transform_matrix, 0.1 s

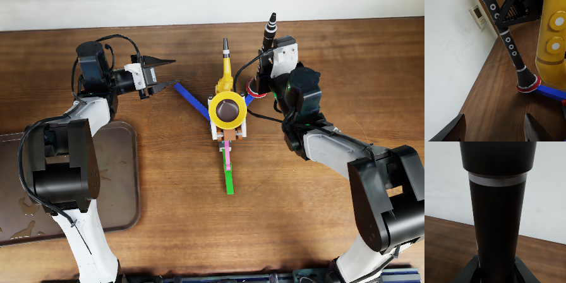R 511 -111 197, 96 24 -16, 25 -97 2, 23. L 488 111 169, 24 -97 -8, -88 -18 -45, 44. Camera 27 35 890, 36 -1 -93, -4 -100 0
right matrix: 0.150 0.246 0.958 0.511 0.054 -0.969 0.240 -0.111 0.987 0.015 -0.159 0.197; gripper: 0.023
left matrix: -0.420 -0.876 0.239 0.488 -0.175 -0.180 -0.968 0.111 0.891 -0.448 -0.078 0.169; gripper: 0.044

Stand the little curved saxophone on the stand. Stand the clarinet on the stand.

right matrix: 0.166 0.258 0.952 0.510 0.062 -0.966 0.251 -0.110 0.984 0.018 -0.176 0.191; gripper: 0.020
left matrix: -0.419 -0.876 0.239 0.488 -0.175 -0.180 -0.968 0.111 0.891 -0.447 -0.078 0.170; gripper: 0.043
